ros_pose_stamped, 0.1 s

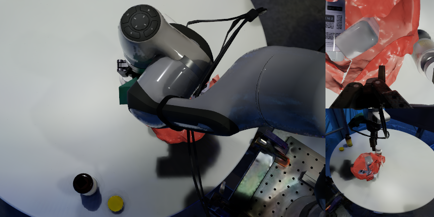R 534 -74 145, 2 -6 -100, 82 57 -2, 61. Camera 314 199 1184, 14 -21 -97, -83 -56 0
pose: {position: {x: 0.5340, y: -0.0742, z: 0.1445}, orientation: {x: 0.466, y: 0.884, z: -0.023, w: 0.025}}
gripper: {position: 0.0608}

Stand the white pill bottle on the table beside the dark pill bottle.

pose: {position: {x: 0.5683, y: -0.0642, z: 0.1337}, orientation: {x: 0.474, y: 0.881, z: -0.009, w: 0.008}}
gripper: {position: 0.0605}
